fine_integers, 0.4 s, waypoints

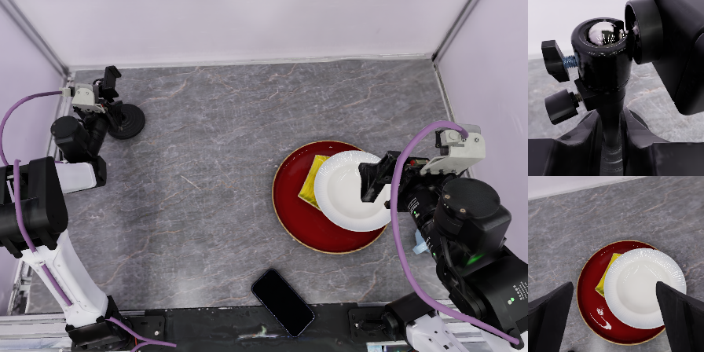R 246 -239 310, 93 11 -34, 2 -97 -24, 86. L 562 363 86, 99 -14 -8, -14 -99 0, 15. Camera 11 -26 848, 39 0 -92, -3 -100 -1
24642,-23933,31037,-24091,1726,-16594,8556,56201,36331,8614,22347,-1585,20574,1522

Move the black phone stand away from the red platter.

24646,-23931,31052,-24085,1729,-16599,8557,56226,36340,11838,22323,-1572,20587,0
